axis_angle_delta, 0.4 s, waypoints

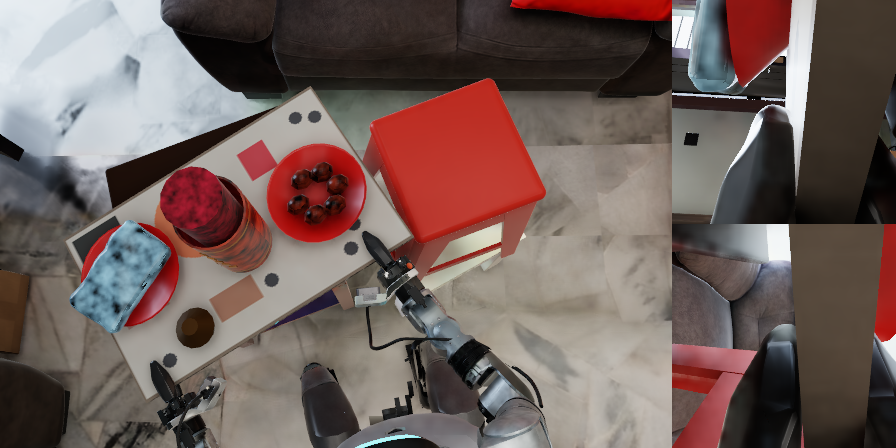R 356 -43 809, 92 39 0, 0 1 100, 12. L 230 363 805, 96 30 0, 1 -1 -100, 12. Camera 145 0 1852, 23 1 -97, -24 -97 -6

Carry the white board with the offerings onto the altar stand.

right position: -0.5 1.3 -3.8; rotation: -0.10 0.37 0.92 1.9; gripper: 0.0
left position: -0.8 1.1 -3.6; rotation: 0.00 0.72 0.70 1.9; gripper: 0.0
